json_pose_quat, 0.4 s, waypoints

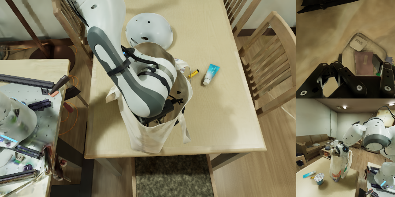R 513 -29 92, 23 -33 -92, -90 -43 -7, 67. Camera 491 -294 876, 1 45 -89, 100 -3 0
{"arm": {"position": [0.513, -0.029, 0.092], "rotation": [0.077, 0.823, -0.530, 0.189], "gripper": 0.067}}

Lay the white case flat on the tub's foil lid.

{"arm": {"position": [0.530, -0.020, 0.099], "rotation": [0.065, 0.832, -0.512, 0.202]}}
